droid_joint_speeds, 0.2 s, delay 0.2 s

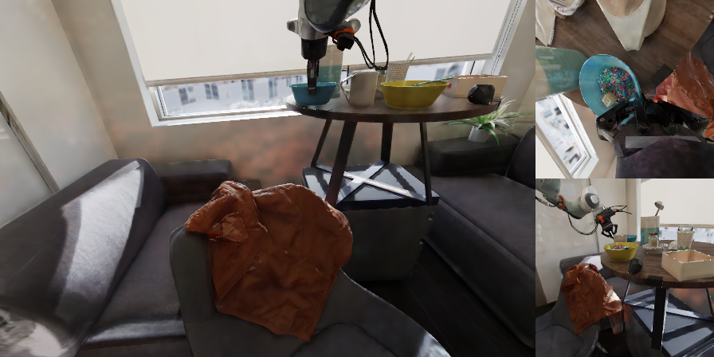R joints 6 31 0 -80 -22 126 -31, 786 13 56, 31 -27 -91, -68 61 -41, 4. Camera 177 522 148, 78 -41 -47, -49 -87 -6

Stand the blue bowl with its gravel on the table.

[0.00, 0.00, 0.00, 0.00, 0.00, 0.00, 0.00, 0.53]
